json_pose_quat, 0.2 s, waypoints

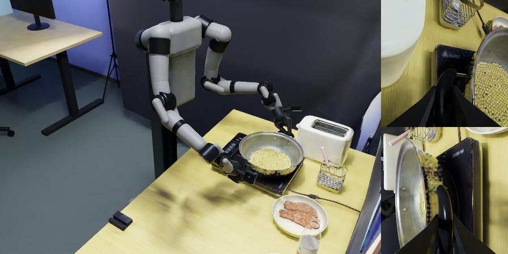R 574 -72 123, 29 83 -48, 9 -52 -85, 14. L 523 260 126, 77 -19 -61, 15 -87 47, 19. Base. Camera 1219 -1014 1107, -61 56 -56, 68 73 0
{"right": {"position": [0.574, -0.072, 0.123], "rotation": [0.488, -0.859, 0.031, -0.150], "gripper": 0.014}, "left": {"position": [0.523, 0.260, 0.126], "rotation": [0.189, 0.880, 0.171, 0.402], "gripper": 0.019}, "base": [0.000, 0.000, 0.000]}

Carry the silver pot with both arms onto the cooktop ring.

{"right": {"position": [0.572, -0.070, 0.122], "rotation": [0.487, -0.861, 0.028, -0.145], "gripper": 0.044}, "left": {"position": [0.522, 0.261, 0.124], "rotation": [0.186, 0.880, 0.171, 0.401], "gripper": 0.035}, "base": [0.000, 0.000, -0.001]}
